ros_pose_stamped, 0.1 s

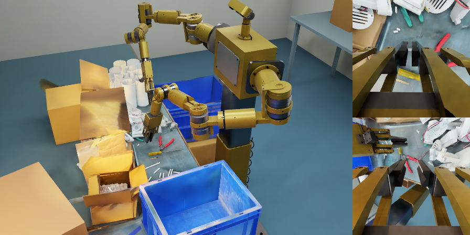R 376 -208 200, 6 57 -82, 1 -82 -57, 23. L 442 -64 57, 8 -33 -94, -97 -24 0, 7. Camera 862 1537 1330, -28 -78 -56, -94 34 0
right_pose: {position: {x: 0.3760, y: -0.2080, z: 0.2001}, orientation: {x: -0.954, y: 0.002, z: -0.029, w: 0.298}}
right_gripper: {position: 0.0230}
left_pose: {position: {x: 0.4421, y: -0.0638, z: 0.0571}, orientation: {x: 0.776, y: -0.606, z: 0.135, w: 0.107}}
left_gripper: {position: 0.0075}

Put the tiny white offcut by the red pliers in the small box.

right_pose: {position: {x: 0.3761, y: -0.2082, z: 0.2001}, orientation: {x: -0.954, y: 0.003, z: -0.029, w: 0.298}}
right_gripper: {position: 0.0240}
left_pose: {position: {x: 0.4685, y: -0.0114, z: 0.0823}, orientation: {x: 0.810, y: -0.567, z: 0.122, w: 0.087}}
left_gripper: {position: 0.0000}
